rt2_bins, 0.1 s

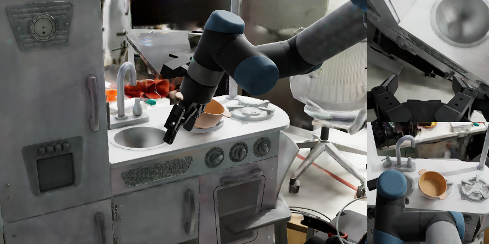R 625 35 342, 38 10 -92, 24 -97 -1, 85. Camera -196 916 835, 63 -69 -36, -74 -67 0

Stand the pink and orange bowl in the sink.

0 128 128 133 127 130 127 0
